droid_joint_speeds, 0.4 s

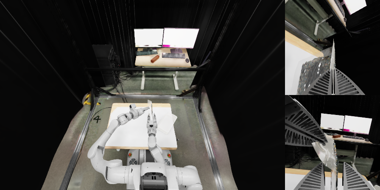R joints -85 3 -40 -134 -14 -46 -32, 557 -16 236, 98 -2 -17, 0 -99 11, 43. L joints 45 51 22 -121 -139 22 47, 602 20 287, 62 -65 -44, 0 -56 83, 3. Camera -86 36 1322, 64 4 -77, 3 -100 -3

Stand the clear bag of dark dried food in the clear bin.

[0.00, 0.00, 0.00, -0.01, 0.00, -0.03, 0.00, 1.00, 0.00, 0.00, 0.00, 0.00, 0.00, -0.01, 0.00, 1.00]
